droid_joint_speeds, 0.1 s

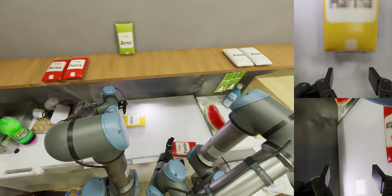R joints 25 -76 -133 -123 55 -118, 219 -97 210, 82 -41 -39, -42 2 -91, 66. L joints -78 -100 -120 -50 90 100, 491 273 86, 1 0 -100, -100 -2 -1, 57. Camera -97 59 973, 66 -2 -75, -4 -100 0

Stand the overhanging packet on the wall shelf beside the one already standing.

[0.44, -1.06, -0.33, 0.64, 0.52, 0.39, 0.25, 0.00, 0.00, 0.00, 0.00, 0.00, 0.00, 0.35]
